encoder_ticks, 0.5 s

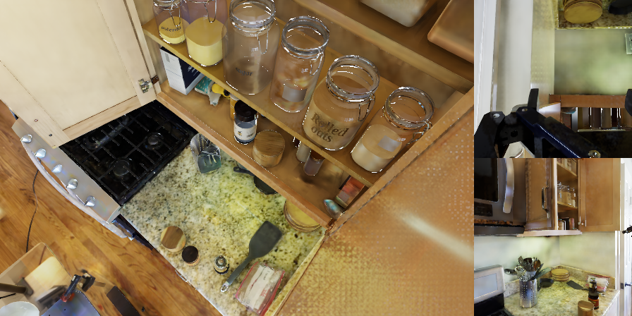R joints -51 -20 -7 -135 72 133 -100, 409 -402 487, 88 -6 -47, 6 100 -1, 89. Camera 463 -385 1361, 34 31 -89, 68 -73 1
1470,1823,1970,515,2867,3563,913,89

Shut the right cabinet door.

1466,1863,1966,599,2838,3581,993,88
